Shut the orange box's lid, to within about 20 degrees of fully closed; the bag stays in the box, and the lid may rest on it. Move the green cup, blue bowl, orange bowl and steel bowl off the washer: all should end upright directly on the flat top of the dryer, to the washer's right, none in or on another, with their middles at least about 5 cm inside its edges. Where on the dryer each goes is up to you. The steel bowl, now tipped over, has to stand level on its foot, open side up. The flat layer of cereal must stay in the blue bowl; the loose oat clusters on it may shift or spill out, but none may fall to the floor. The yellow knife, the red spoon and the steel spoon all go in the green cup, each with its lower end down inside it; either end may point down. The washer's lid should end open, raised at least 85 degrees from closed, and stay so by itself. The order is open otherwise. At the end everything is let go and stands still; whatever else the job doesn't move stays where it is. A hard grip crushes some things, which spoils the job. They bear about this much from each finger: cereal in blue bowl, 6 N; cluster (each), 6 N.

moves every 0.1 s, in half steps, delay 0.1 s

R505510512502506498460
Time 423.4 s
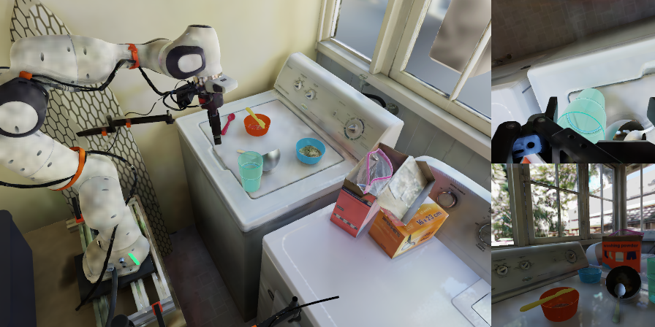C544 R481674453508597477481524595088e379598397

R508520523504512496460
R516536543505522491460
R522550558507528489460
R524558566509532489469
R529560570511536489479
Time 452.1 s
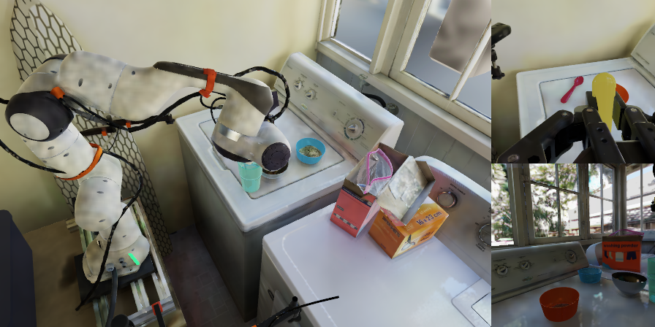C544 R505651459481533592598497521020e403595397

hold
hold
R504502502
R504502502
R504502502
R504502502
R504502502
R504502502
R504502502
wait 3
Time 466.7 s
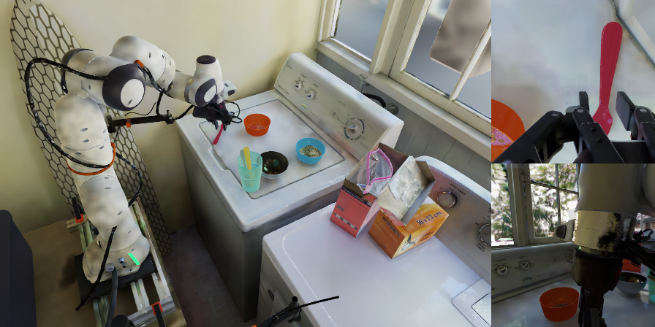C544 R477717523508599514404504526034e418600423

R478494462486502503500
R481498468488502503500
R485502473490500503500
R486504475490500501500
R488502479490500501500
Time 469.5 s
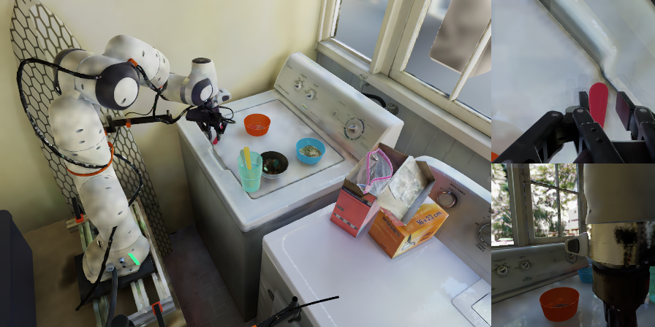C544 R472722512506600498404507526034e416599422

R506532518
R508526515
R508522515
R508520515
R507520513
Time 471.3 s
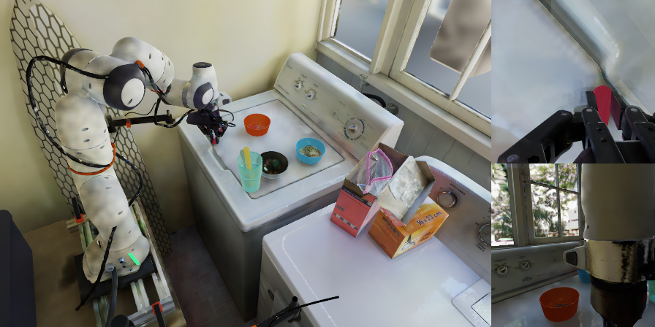C544 R472726513506600498404507526021e419600423

R504434504507508505490
R502404496509516511490
R498398484512526519490
R498404476516534525490
R499416470517538527490
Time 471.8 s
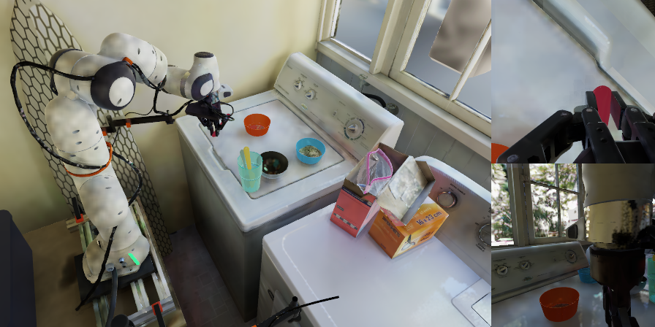C544 R472714512502600500407502536021e414598419

R501426468519540528490
R499432470519540530490
R499432472519542530490
R499432472519542530490
R499430474521544530490
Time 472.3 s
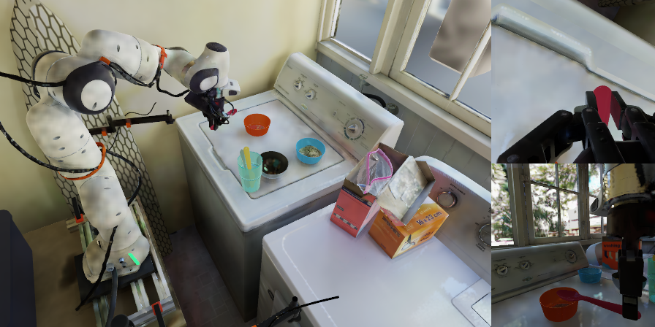C544 R472699505487598511423482561021e405596412

R499428474519544530490
R501428474519546530490
R503430472517546532490
R505430471515544533490
R509432469515544535490
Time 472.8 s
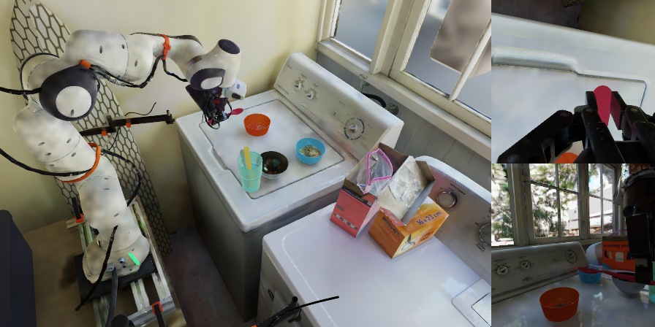C544 R472688498476594523444467576021e400595407

R513432471513544535490
R517434470514544537490
R521434470512542539490
R525436467512540539490
R529438467510540541490
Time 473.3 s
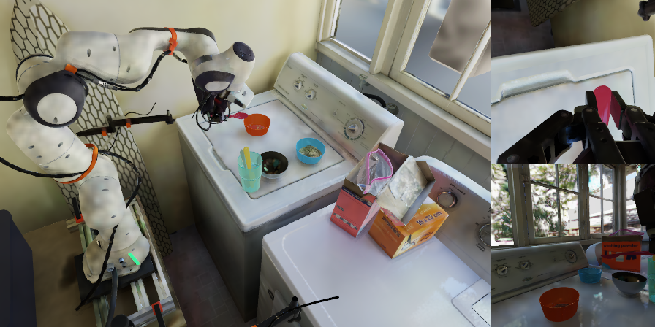C544 R474676488463586535478455587021e398595403

R533440467510540541490
R535442466508538543490
R537444466508538543490
R541446468508536545490
R545446469508536545490
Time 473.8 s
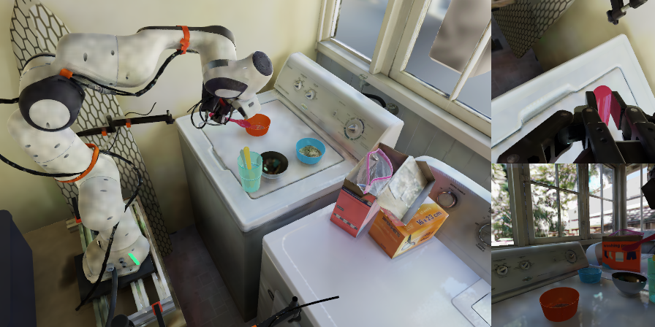C544 R476667479454577544507453588021e400595402

R549448469506536546490
R553450469506536546490
R555450469506534546490
R559452468507534548490
R563454466505534548490
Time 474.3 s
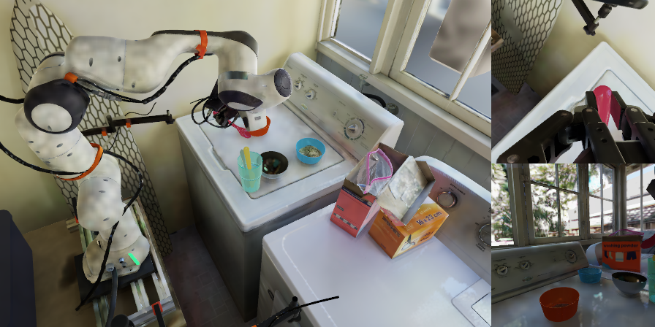C544 R481659469445563555538461584021e406596402

R567458465503532548490
R571462467503530548490
R574468471502526546490
R574474475504522542490
R571480481504518538490
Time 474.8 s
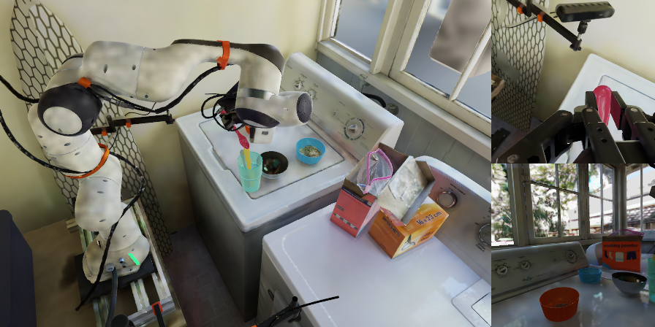C544 R488653461440549564562477575021e415597402

R558484492505512526490
R552486495504510522490
R548486497506510518490
R546484496506510518490
R546486496506510516490
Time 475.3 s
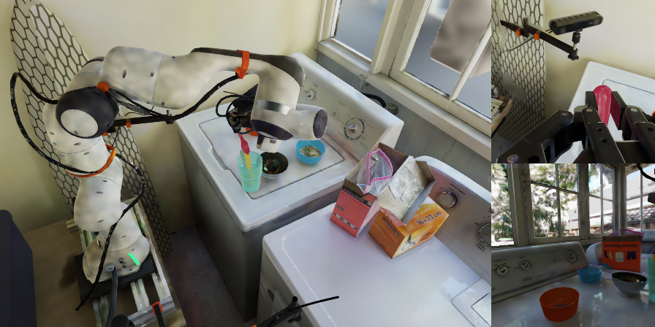C544 R493651457437540566569490572021e424599402

R546486494506510516490
R546488496505510514490
R542488498507510511490
R538490500507508509490
R536490501509508507490
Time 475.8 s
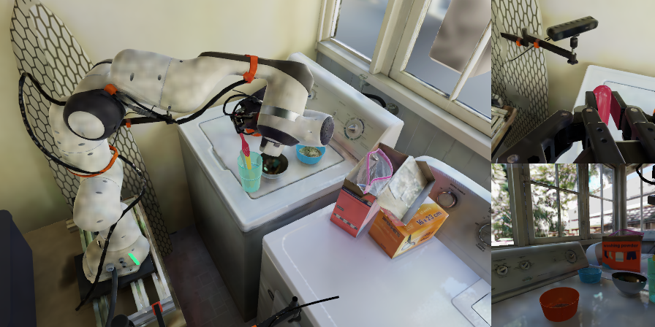C544 R496650455436537568571496570021e427600402

R532492503509506505490
R532492503509506505490
R531492505508506503490
R531492505508506503490
R529492505508506501490
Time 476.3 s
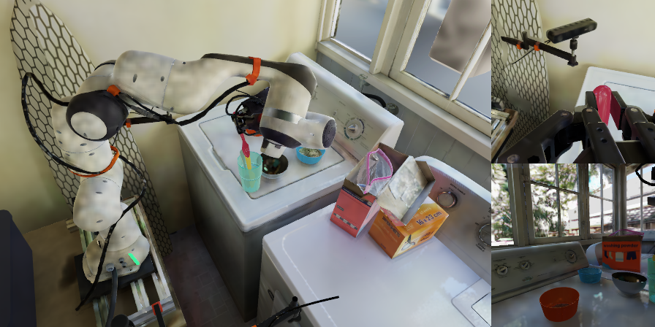C544 R497650455436535568572498569021e429600402

R529492505508506501490
R524496504506504501490
R516498502
R508500501
hold
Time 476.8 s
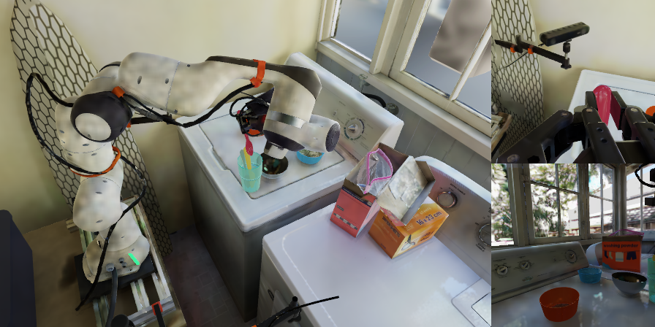C544 R500649455437533571574496568021e431601402

hold
hold
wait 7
R500516500502500502490
R502530498
R506556495504500504490
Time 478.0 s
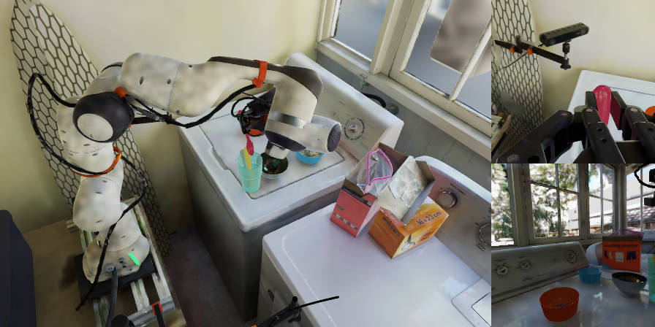C544 R500649455437532571573496568021e432602402

R509580493507500505490
R515598490508502503490
R519608488510502503490
R519608488510500503490
R519606488508500501490
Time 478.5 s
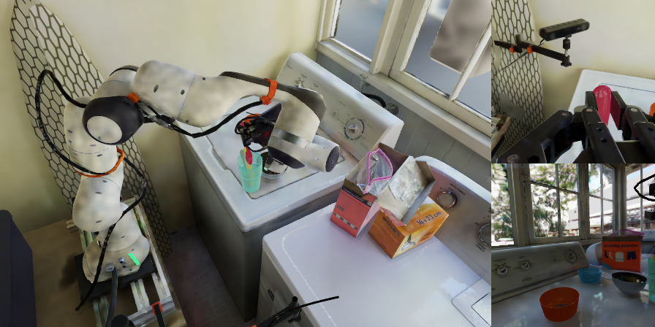C544 R501661454436526572574497567021e437604402

R519602490508500501490
R517594490506500499490
R513578491
R511568491504500498490
R511558491
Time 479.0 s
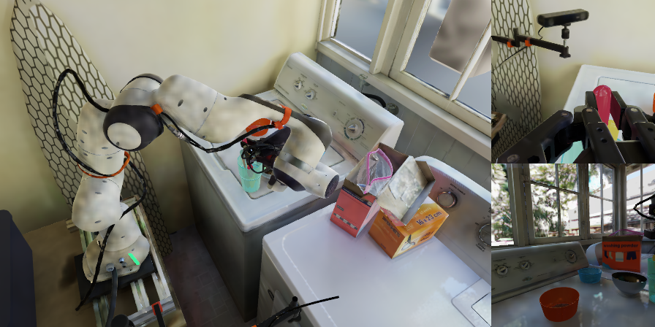C544 R503676453435520573574497567021e445609402

R509552493504500498490
R509548493
R510544495
R510542495
R510540495
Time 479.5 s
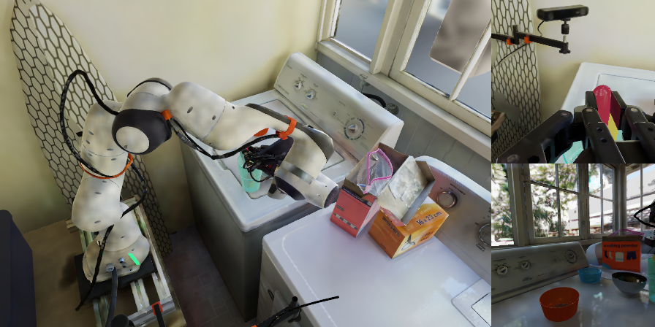C544 R504682452435517574575497567021e449611402

R510538495502498496490
R510538495
R508532497
R510528497
R510522497
